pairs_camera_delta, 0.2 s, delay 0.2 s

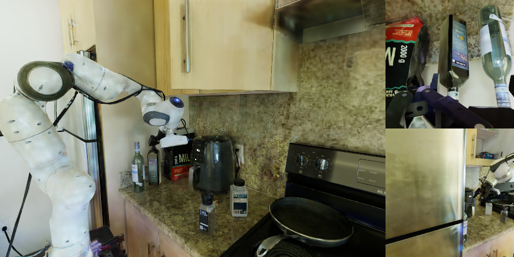R -178 106 1051, -31 65 69, -88 8 -47, 87. Camera 546, -1 -99 -14

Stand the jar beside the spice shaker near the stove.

position x=+56 y=+13 z=-30 rotation rx=-3.6 ry=+10.8 rz=+0.4 grip=+1
